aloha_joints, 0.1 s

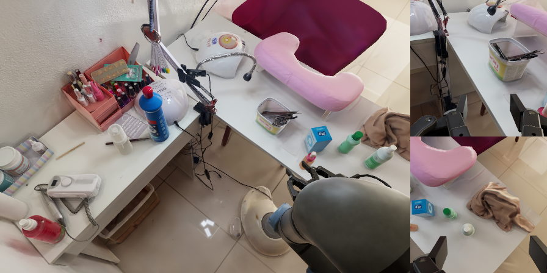R joints -72 -55 -112 -77 82 14, 376 -361 412, 45 0 -89, 2 -100 1, 88. L joints -141 -120 -140 26 149 -55, 351 12 103, 86 29 -42, 35 -93 9, 50. Camera 53 306 867, 49 -3 -87, -5 -100 0
[-2.467, -2.091, -2.435, 0.457, 2.596, -0.964, 0.58, -1.255, -0.952, -1.961, -1.345, 1.430, 0.252, 1.00]

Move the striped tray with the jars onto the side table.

[-2.315, -1.901, -2.504, 0.311, 2.547, -1.050, 0.57, -1.255, -0.952, -1.961, -1.345, 1.430, 0.252, 1.00]
